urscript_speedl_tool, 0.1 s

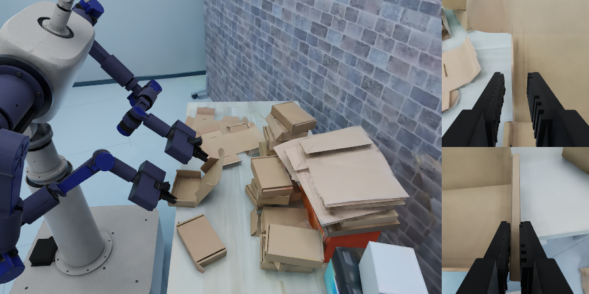R -168 828 758, 71 70 3, -9 13 -99, 6. L -60 742 889, 75 66 0, -5 5 -100, 15. Camera 867, 0 62 79, 100 0 0

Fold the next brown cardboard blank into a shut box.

speedl(in_tool([0.000, 0.000, 0.000, 0.00, 0.00, 0.00]), a=5) # right
rq_move(255) # right
speedl(in_tool([0.203, 0.022, -0.031, -0.16, -1.29, 0.00]), a=5) # left
rq_move(242) # left
